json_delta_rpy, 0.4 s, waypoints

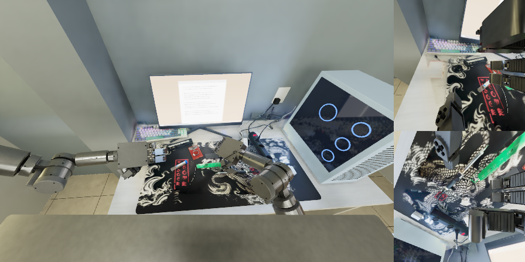R 416 -179 101, -2 -42 -91, -98 -19 11, 87, tips -59 -45 148, -85 -143 146, -62 -165 144, -5 -90 65. L 394 219 146, 36 17 -92, 58 -81 8, 80, tips -58 68 139, -75 157 130, -53 183 130, -11 105 32. Base. Camera 57 -1 696, 69 -1 -72, 0 -100 1

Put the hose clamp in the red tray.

{"right": {"position": {"x": -16.0, "y": -92.5, "z": 27.7}, "rotation": {"roll": -0.2, "pitch": -0.1, "yaw": 0.1}, "grip": 0.73, "thumb": {"thumb_x": 0.0, "thumb_y": -0.2, "thumb_z": -0.1}, "index": {"index_x": 0.5, "index_y": 0.8, "index_z": -0.2}, "middle": {"middle_x": 0.4, "middle_y": 0.6, "middle_z": -0.1}, "ring": {"ring_x": 0.0, "ring_y": 0.1, "ring_z": -0.3}}, "left": {"position": {"x": 0.1, "y": 0.0, "z": -0.3}, "grip": 0.64, "thumb": {"thumb_x": 0.4, "thumb_y": 0.7, "thumb_z": -0.5}, "index": {"index_x": 0.3, "index_y": -0.7, "index_z": -0.1}, "middle": {"middle_x": 0.4, "middle_y": -0.7, "middle_z": 0.0}, "ring": {"ring_x": 0.0, "ring_y": 0.0, "ring_z": -0.1}}, "base": {"forward": -0.3, "left": 0.3, "turn_left": 0.0}}
